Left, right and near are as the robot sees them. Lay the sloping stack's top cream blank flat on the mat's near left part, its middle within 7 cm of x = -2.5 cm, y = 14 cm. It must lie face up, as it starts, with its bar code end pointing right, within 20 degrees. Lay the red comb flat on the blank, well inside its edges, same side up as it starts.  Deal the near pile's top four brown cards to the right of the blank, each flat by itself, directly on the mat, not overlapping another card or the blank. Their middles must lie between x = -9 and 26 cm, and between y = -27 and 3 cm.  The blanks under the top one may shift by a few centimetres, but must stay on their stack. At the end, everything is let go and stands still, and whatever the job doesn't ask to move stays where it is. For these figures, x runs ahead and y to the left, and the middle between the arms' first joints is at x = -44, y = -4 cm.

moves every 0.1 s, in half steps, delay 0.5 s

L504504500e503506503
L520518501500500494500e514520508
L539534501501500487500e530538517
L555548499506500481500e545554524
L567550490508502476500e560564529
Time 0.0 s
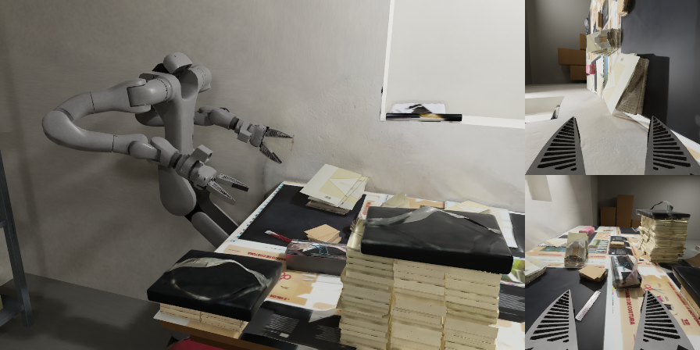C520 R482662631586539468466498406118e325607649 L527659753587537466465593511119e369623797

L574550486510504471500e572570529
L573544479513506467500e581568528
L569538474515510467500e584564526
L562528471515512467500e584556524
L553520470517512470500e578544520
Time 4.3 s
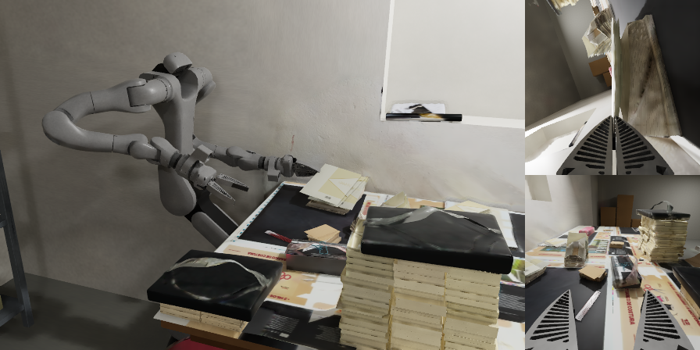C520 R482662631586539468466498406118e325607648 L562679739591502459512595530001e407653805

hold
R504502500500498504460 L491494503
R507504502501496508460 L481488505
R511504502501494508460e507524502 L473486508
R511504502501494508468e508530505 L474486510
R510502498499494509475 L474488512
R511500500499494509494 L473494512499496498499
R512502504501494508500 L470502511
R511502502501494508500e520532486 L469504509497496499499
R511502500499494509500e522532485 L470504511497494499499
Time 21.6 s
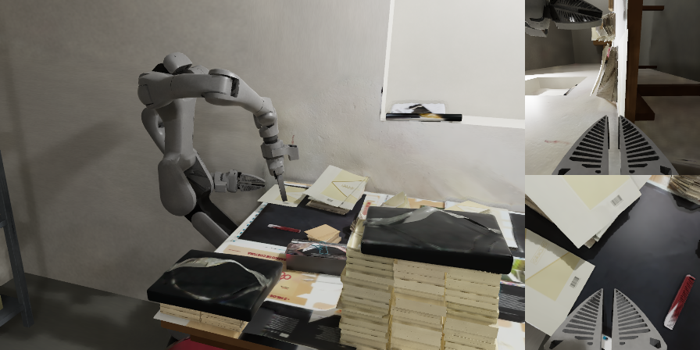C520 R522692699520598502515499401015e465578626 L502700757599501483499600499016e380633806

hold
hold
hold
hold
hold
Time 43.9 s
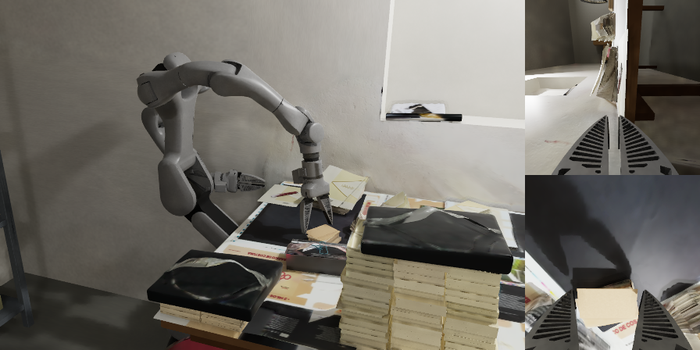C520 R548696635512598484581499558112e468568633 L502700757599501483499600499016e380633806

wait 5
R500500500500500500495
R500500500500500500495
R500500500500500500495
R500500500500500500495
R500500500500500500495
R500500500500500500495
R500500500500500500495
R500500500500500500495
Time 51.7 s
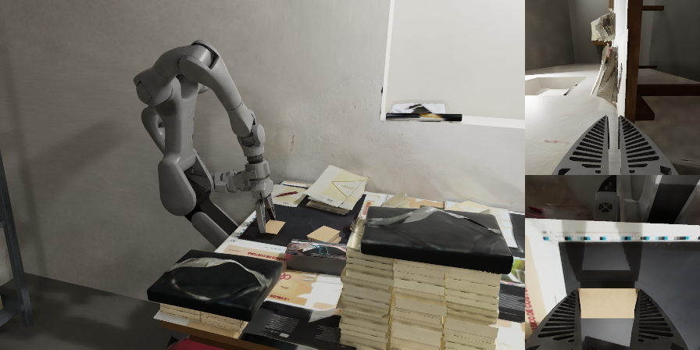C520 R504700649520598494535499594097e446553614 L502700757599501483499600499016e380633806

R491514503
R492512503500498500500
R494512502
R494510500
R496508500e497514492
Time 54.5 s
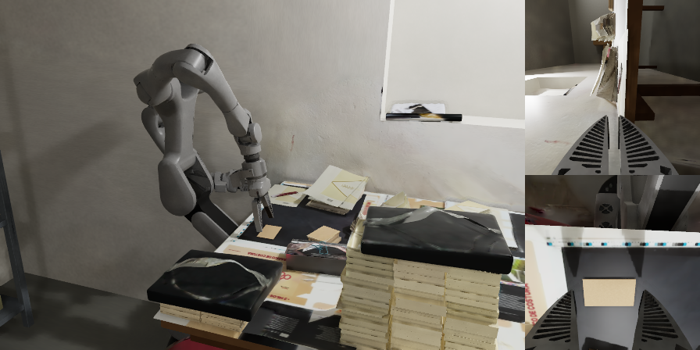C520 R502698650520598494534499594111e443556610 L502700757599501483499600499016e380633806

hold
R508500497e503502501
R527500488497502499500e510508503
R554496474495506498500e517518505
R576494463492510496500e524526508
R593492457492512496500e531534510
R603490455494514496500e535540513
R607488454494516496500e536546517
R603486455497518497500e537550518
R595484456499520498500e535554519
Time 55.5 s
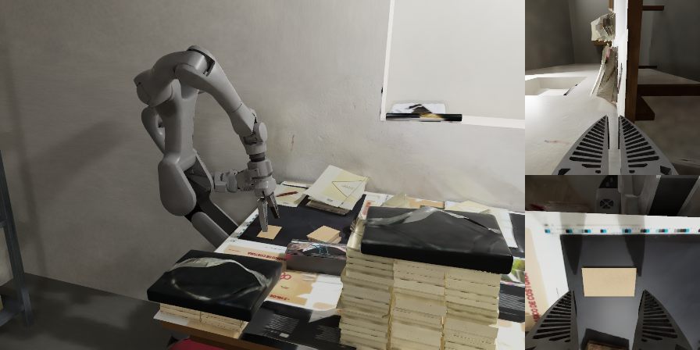C520 R509697647521597491536501593111e445559611 L502700757599501483499600499016e380633806

R585484458502522499500e533554520
R569488462503522501500e531554520
R555492465504522500500e527550520
R540498470505520502500e520544518
R527500475505516502500e516538515
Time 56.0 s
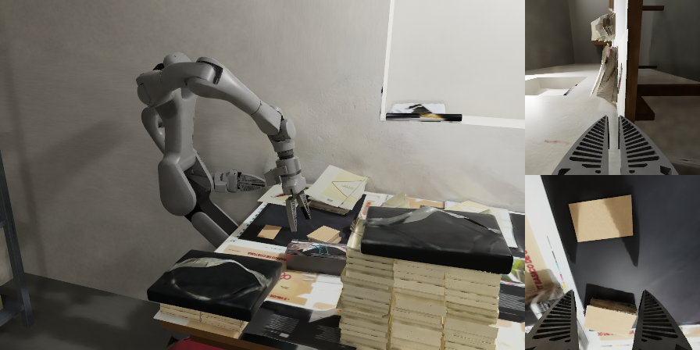C520 R536692637524596484548503588112e453569614 L502700757599501483499600499016e380633806

R517502483505512502500e510528511
R507504489504508500500e504518505
R502504495e501508502
R499502496
R500500496
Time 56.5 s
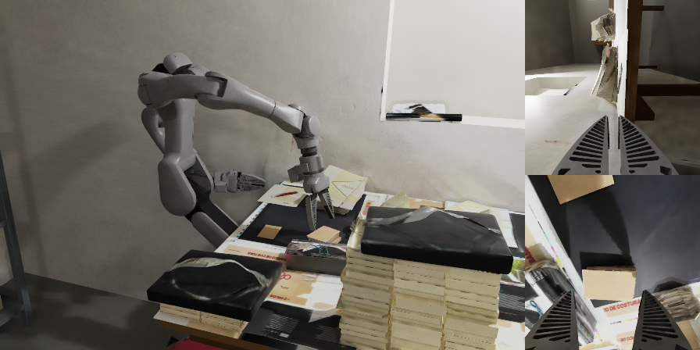C520 R552688629521596483563500578112e459580619 L502700757599501483499600499016e380633806

R500500496
R500500496
R500500496
hold
hold
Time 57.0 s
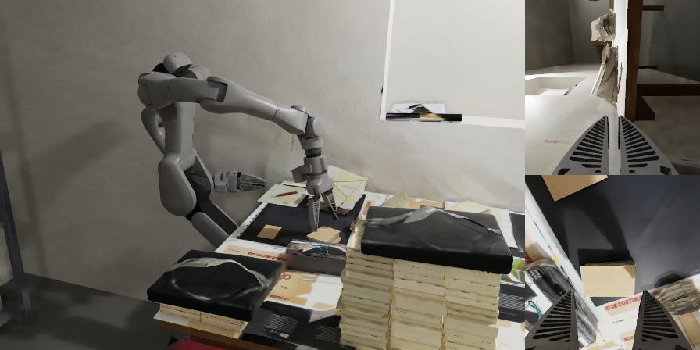C520 R554688627520597484566499575112e461584620 L502700757599501483499600499016e380633806

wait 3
R502516499e504510505
R502548499e505526509
R496562501e506532511
R493540505e505522507
R497514503
R501504502
R501502504
R500500506
R501500508
R500500506
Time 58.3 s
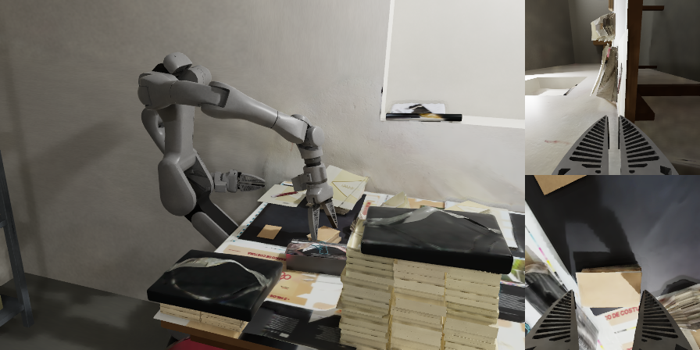C520 R554696626520597484566499575112e461587621 L502700757599501483499600499016e380633806

hold
hold
hold
hold
R500500500500500500495
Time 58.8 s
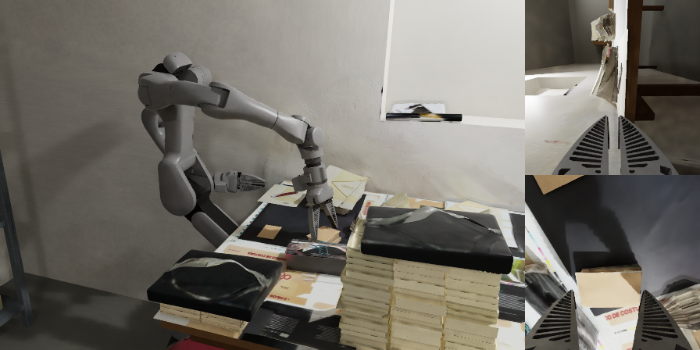C520 R554696626520597484566499575112e461587621 L502700757599501483499600499016e380633806

R500500500500500500495
R500500500500500500495
R500500500500500500495
R500500500500500500495
R500500500500500500495
R500500500500500500495
R500500500500500500495
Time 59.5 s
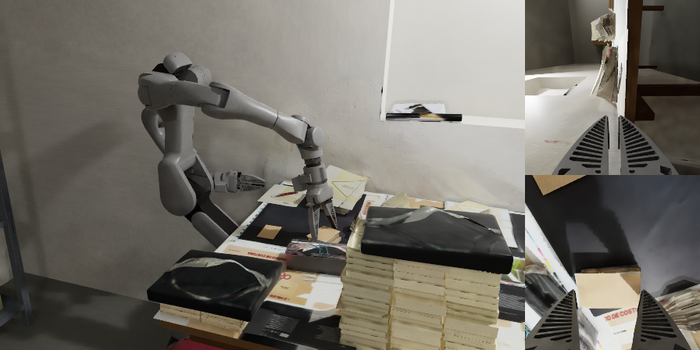C520 R554697627520597484566499575107e461588621 L502700757599501483499600499016e380633806

R500500500500500500495
R500500500500500500495
R500500500500500500495
R500500500500500500509
R500488500
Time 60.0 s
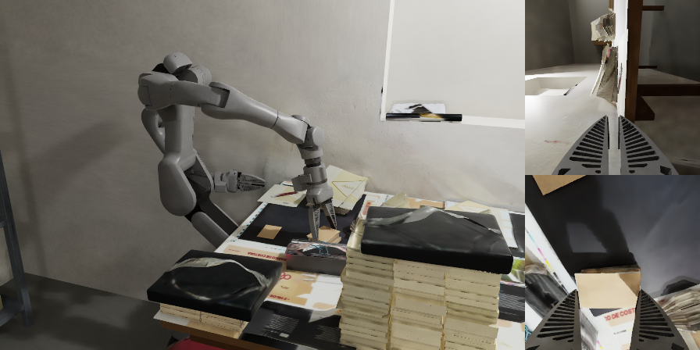C520 R554697627520597484566499575099e461588621 L502700757599501483499600499016e380633806

R500476500
R502474499
R504482499
R502492499
R503494501
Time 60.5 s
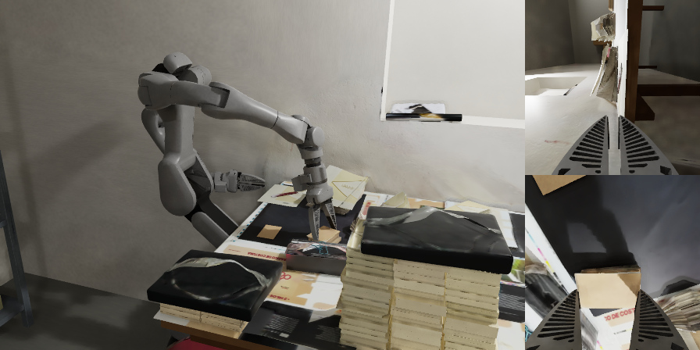C520 R554696627520597484566499575098e461587621 L502700757599501483499600499016e380633806

R503494501
R503494501
R502496499
R500496500
hold
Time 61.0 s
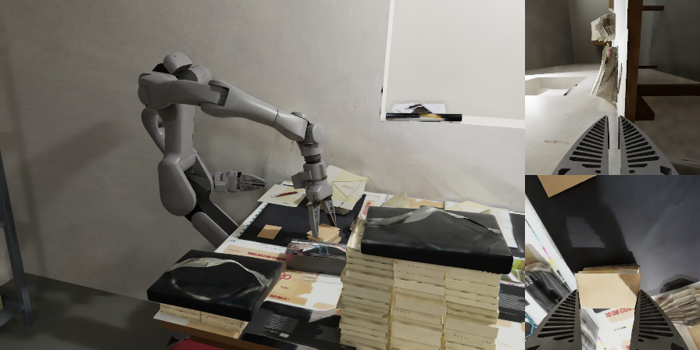C520 R554694627520597484566499575098e461586621 L502700757599501483499600499016e380633806

hold
hold
hold
R499500509500498500500e501496502
R497498531500492500500e500486500
R487496558499486498500e499472498
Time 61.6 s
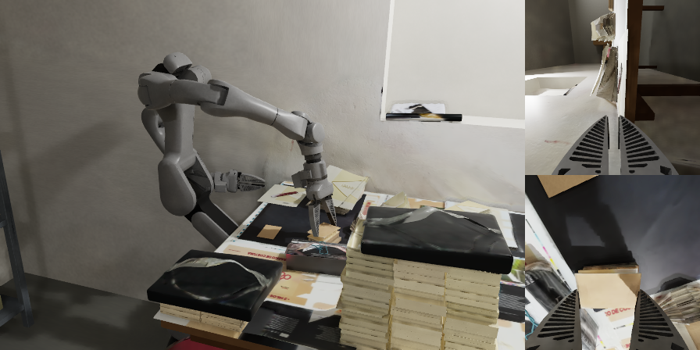C520 R554693627520597484566499575098e461585621 L502700757599501483499600499016e380633806

R476496584499482496500e496458495
R459496592499480498500e494450496
R444496591499480498500e492446496
R435498584500480500500e490446497
R432498570498484501500e490452497
R440498550498488501500e491462499
R459500528500492500500e493474498
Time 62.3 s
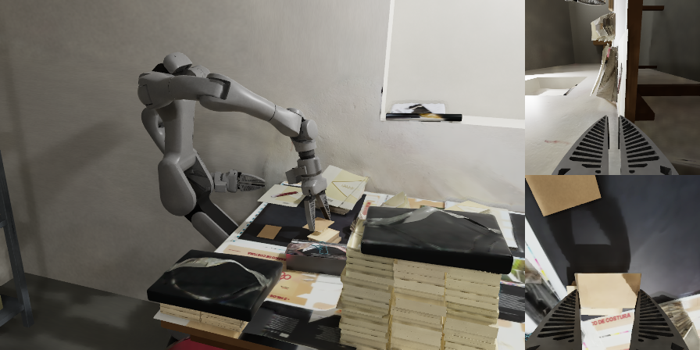C520 R550693640522597486558499581098e460580620 L502700757599501483499600499016e380633806

R484500508e496488500
hold
R500502496
R499502496
R499502498
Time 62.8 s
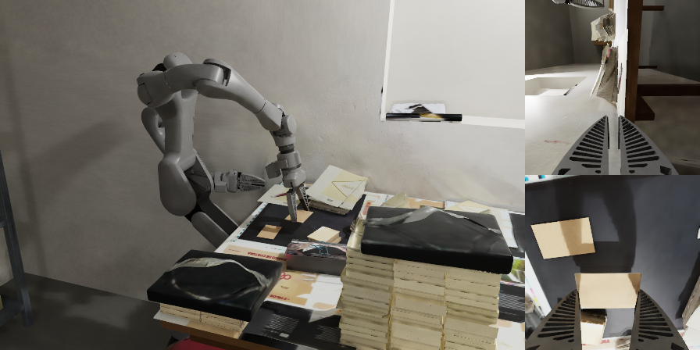C520 R534693657523597489546499589098e458569619 L502700757599501483499600499016e380633806

hold
hold
R480520522498496501500e505518502
R442556579497484503500e514558503
R408574632501476502500e517592505
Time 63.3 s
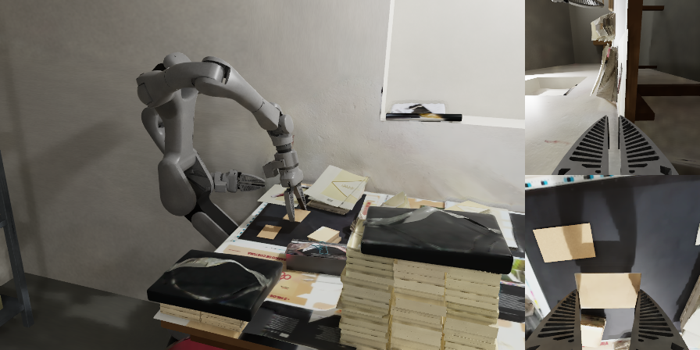C520 R533693658523597489546499589098e458569619 L502700757599501483499600499016e380633806

R411562623505482502500e510584505
R449534564503494503500e505546502
R484512519
R498502505
R500500504
R500500506
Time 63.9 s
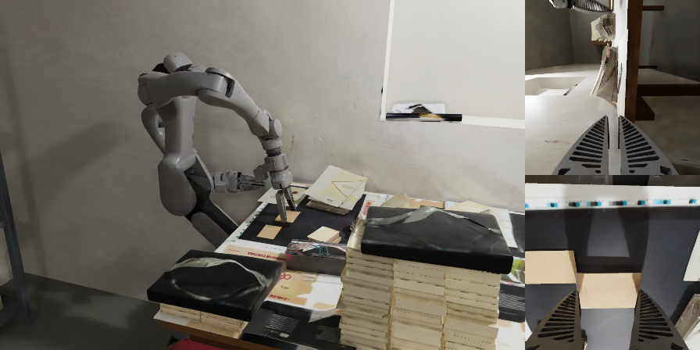C520 R523701673525596490536500593098e460577619 L502700757599501483499600499016e380633806

R500500506
hold
hold
hold
R500498500500500500516
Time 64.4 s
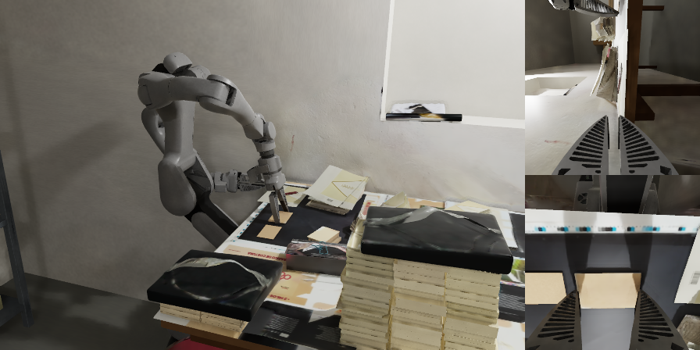C520 R519704678524597491535500594098e460582620 L502700757599501483499600499016e380633806

R500498500500500500516
R500486500500500500511
R500474500
R501466497
R501472497
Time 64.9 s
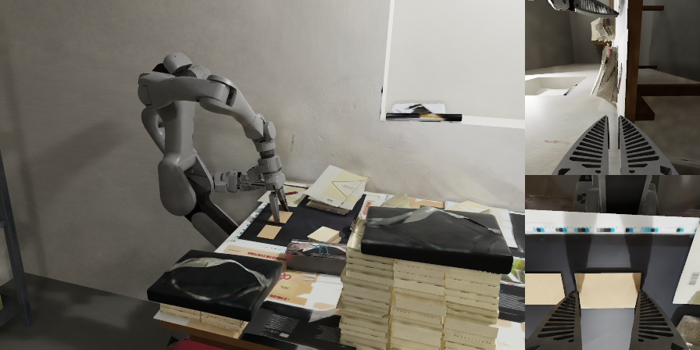C520 R519704679524597492534500594100e460582620 L502700757599501483499600499016e380633806

R499484498
R497494499e500484500
Re500486500
hold
hold
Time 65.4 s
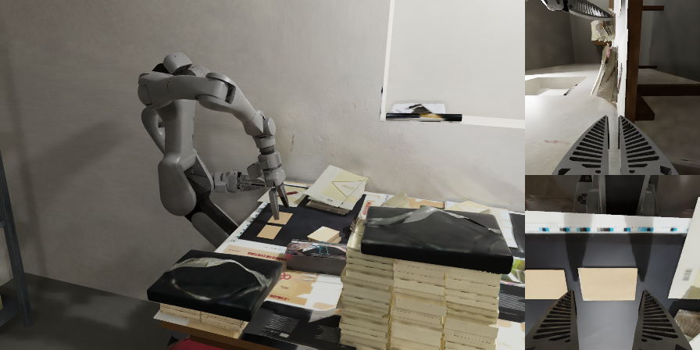C520 R519700679524597491535500594112e460580619 L502700757599501483499600499016e380633806

hold
hold
hold
hold
hold
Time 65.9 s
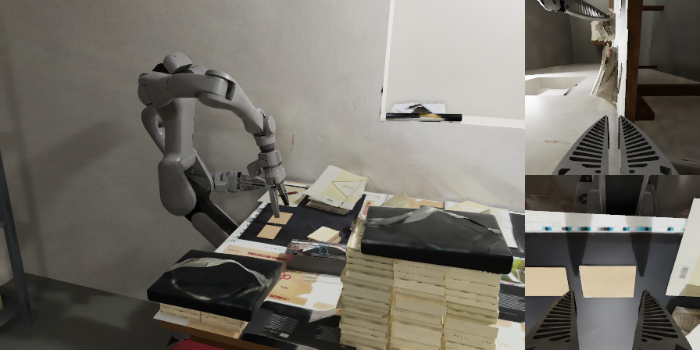C520 R519698679525597492534499594112e460578620 L502700757599501483499600499016e380633806

R505500496e499500498
R521500482500502500500e499502498
R541500461498506501500e500504500
R558500442498512501500e500506500
R568500430498514501500e503508501
R573498420498514501500e503510503
R575492408499516503500e503512503
R572488401501518502500e503512503
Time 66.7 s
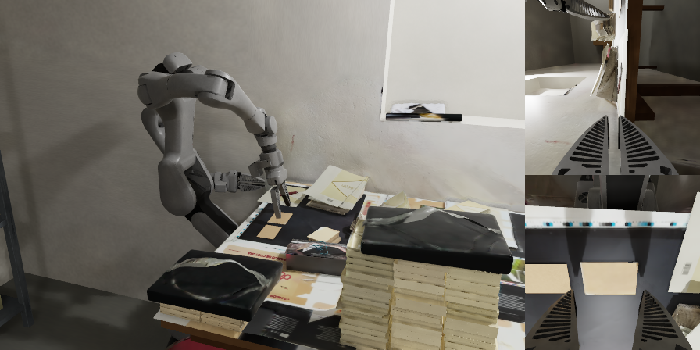C520 R522698676524597491536500593112e460578620 L502700757599501483499600499016e380633806

R568482400502518499500e503512503
R558480402502518499500e503512503
R547478408503516501500e503512503
R539478420503514501500e504512505
R529480434504512499500e503510503
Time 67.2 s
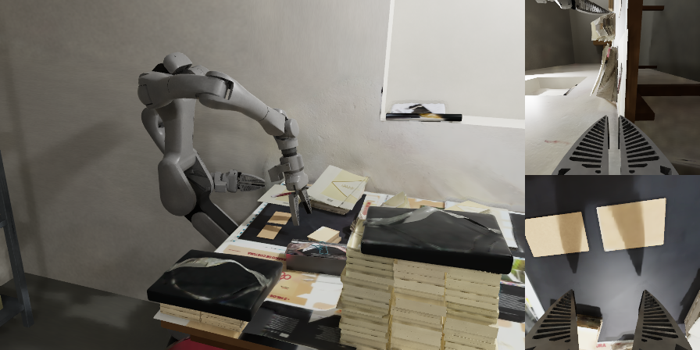C520 R539697656522597486548502588112e460579620 L502700757599501483499600499016e380633806

R519486453504508499500e500508500
R509492471e500506500
R503498490e501504502
hold
R498504505
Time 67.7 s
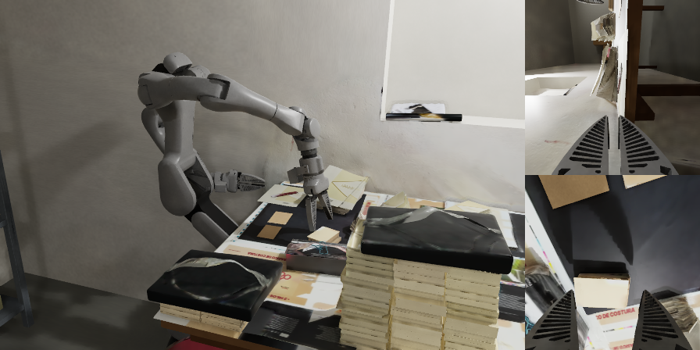C520 R552691632521597484560501580112e461581621 L502700757599501483499600499016e380633806

R498504505
R498504505
R498502505
hold
hold
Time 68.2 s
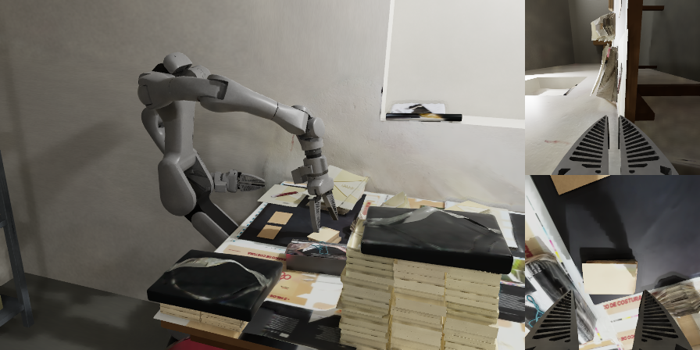C520 R554689626521597484562499578112e461582621 L502700757599501483499600499016e380633806

hold
hold
R500518500e503510503
R500550500e505528507
R499560496e505532509
R498538494e504520505
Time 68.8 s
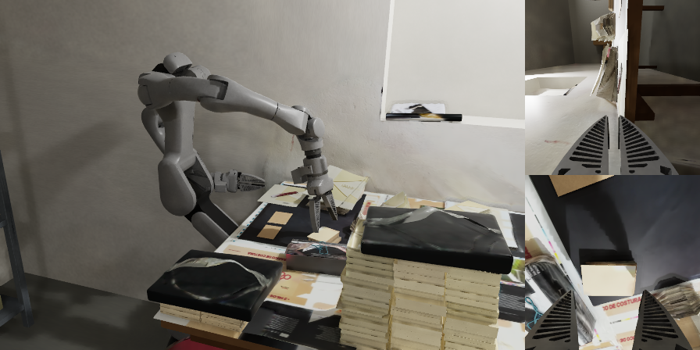C520 R554689627521597485562499579112e461582621 L502700757599501483499600499016e380633806

R499512492
R502502493
R502500493
R502500493
R502500493
R502500493
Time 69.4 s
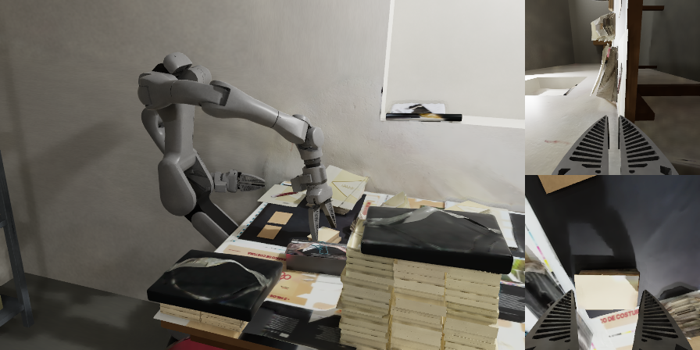C520 R554697628520597486562499579112e462587622 L502700757599501483499600499016e380633806

R500500496
hold
hold
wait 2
R500500500500502500495
R500500500500502500495
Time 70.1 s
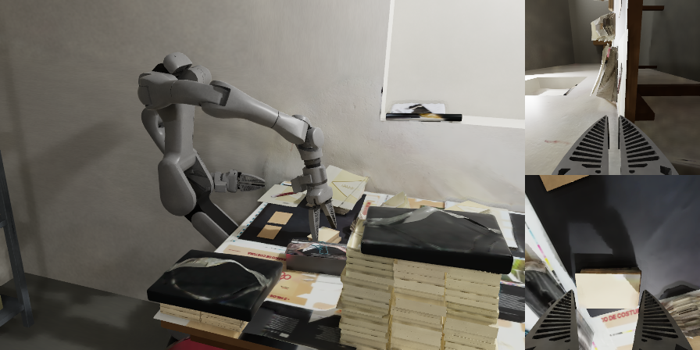C520 R554697627520597485562499579112e462587622 L502700757599501483499600499016e380633806

R498500501500500500495
R499500503500500500495
R500500500500500500495
R501498497500502500495
R500500500500500500495
R501500502500500500495
R501500502500500500495
R500500500500500500495
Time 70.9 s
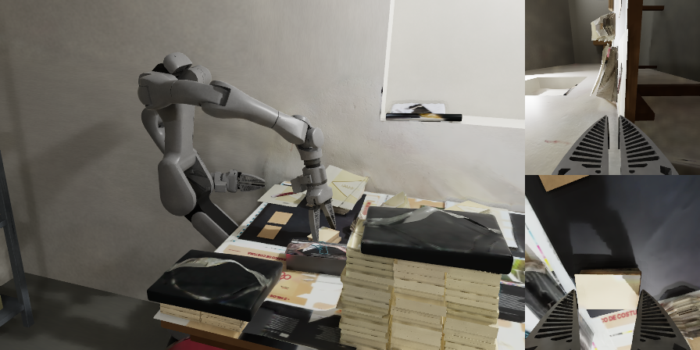C520 R554697627520597485562499579104e462587622 L502700757599501483499600499016e380633806

R500500500500500500495
R500500500500500500495
R500488500500500500509
R500476500
R502474499
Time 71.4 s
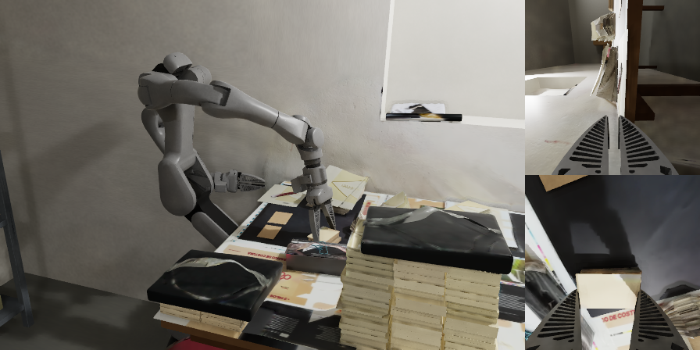C520 R554697627520597485562499578097e462587622 L502700757599501483499600499016e380633806

R503484501
R501492504
R500496504
R500496504
R501498504
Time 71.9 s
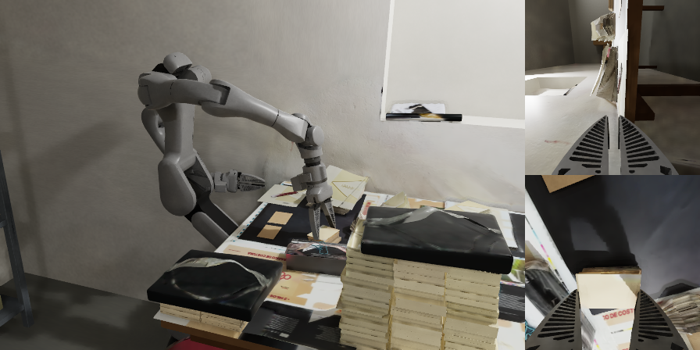C520 R554695627520597484562500578097e461586621 L502700757599501483499600499017e380633806

hold
hold
hold
hold
R497498503500498500500e497494497
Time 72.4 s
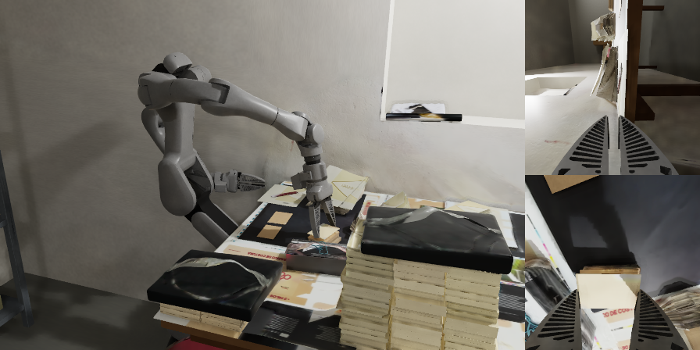C520 R554694627520597485562499578097e461585621 L502700757599501483499600499017e380633806

R488496509497490499500e492480490
R477496513497482497500e482462481
R465494515495478498500e476448475
R450490521497476497500e469440473
R439492527499476498500e464438473
R436494528502478499500e463444475
R443496525502482499500e470456481
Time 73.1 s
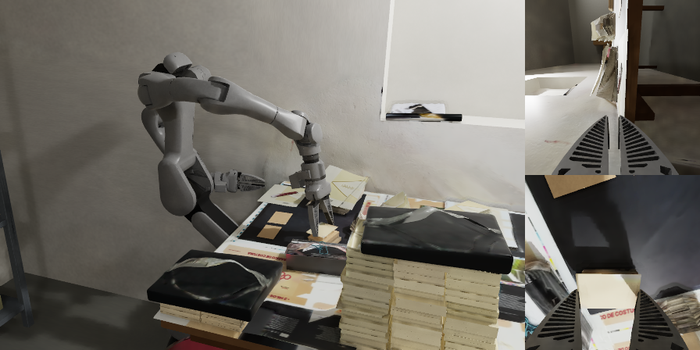C520 R552694629521597486558500581097e460582620 L502700757599501483499600499017e380633806

R462496514502490499500e479470489
R488496502e490486495
R502496495
R502500495
R502500493
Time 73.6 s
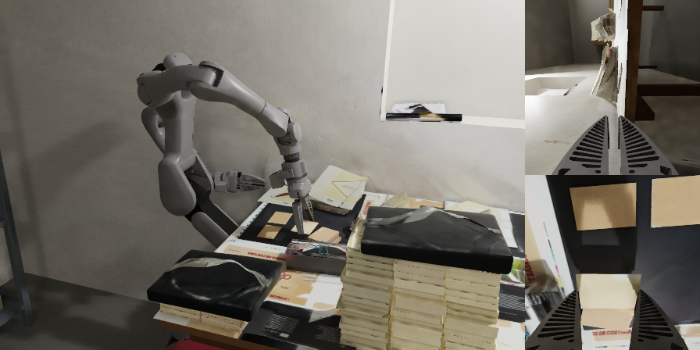C520 R537694637523597490540500591097e453570614 L502700757599501483499600499017e380633806

R502500493
R502500493
R502500495
hold
hold
R491522503500498500500e499508498
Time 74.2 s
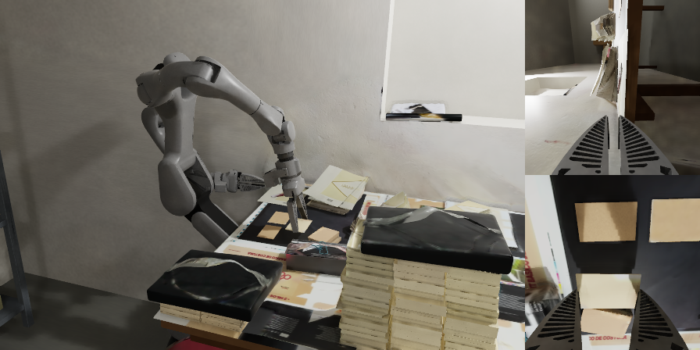C520 R533694638523597491538499593097e451567613 L502700757599501483499600499017e380633806

R471562513500494500500e500524494
R459576522501492502500e500532494
R468550518e500522496
R486518509
R494506502
R496506501
R496506501
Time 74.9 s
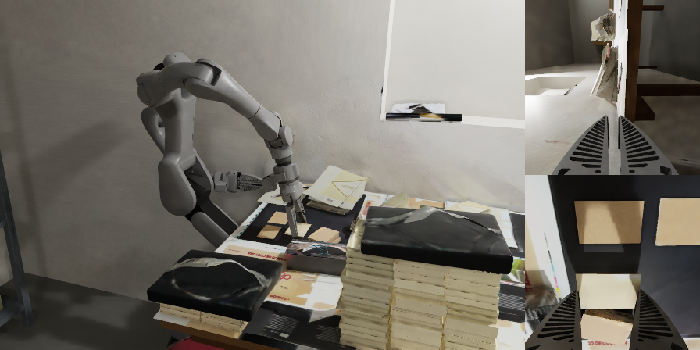C520 R531700639525596491535499594097e451568612 L502700757599501483499600499017e380633806

R494506502
R496504501
hold
hold
hold
hold
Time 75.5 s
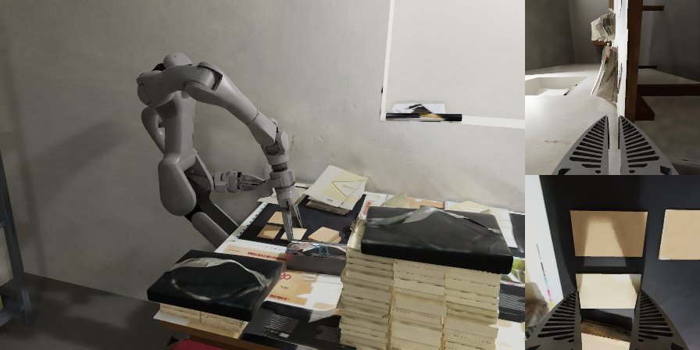C520 R529704640524597492534499594097e451570612 L502700757599501483499600499017e380633806

R500498500500500500516
R500498500500500500516
R500486500500500500511
R500474500
R500464500
R503468501
R503480501
R503490503
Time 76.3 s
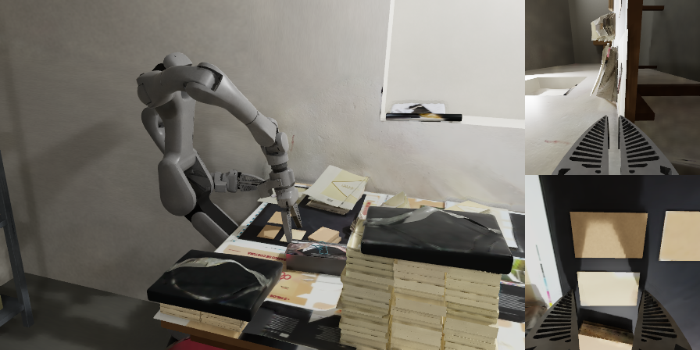C520 R529704640524597492534499594110e451571612 L502700757599501483499600499017e380633806

R501494504
R501494504
R503494503
R503494501
R503494503
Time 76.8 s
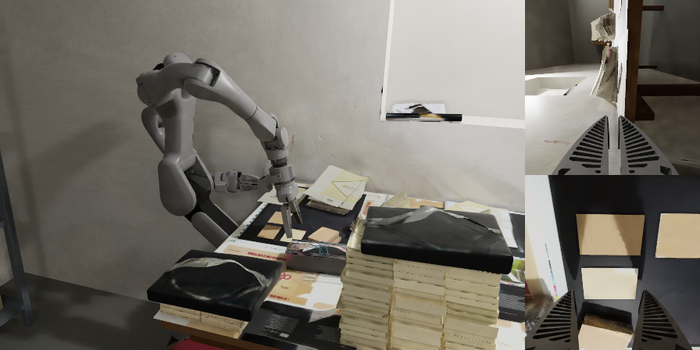C520 R528699640524597492534500594111e450568612 L502700757599501483499600499017e380633806

R503496501
hold
hold
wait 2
R508498497e503502501
R529492487497504499500e510512505
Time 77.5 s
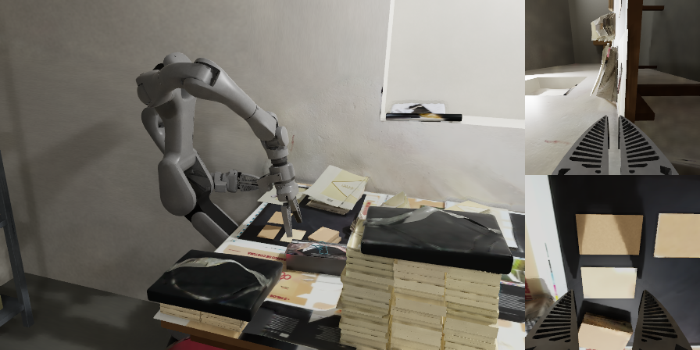C520 R528699640524597492534499594111e450568612 L502700757599501483499600499017e380633806

R554488478495508498500e519524512
R567488469495512498500e528536517
R576486463496516500500e534546522
R575486461498520501500e535554525
R563490464501522502500e534558528
R547496466501522504500e529558528
R532502471504520505500e525554527
R516510475506518504500e520548525
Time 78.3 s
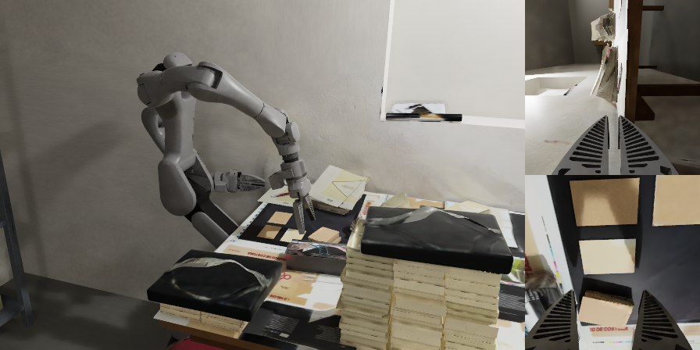C520 R542693635526596487540501592111e454572614 L502700757599501483499600499017e380633806

R506514481506514504500e513540519
R498514488504510505500e509528514
R495514498e505514509
R494512502
R494510502
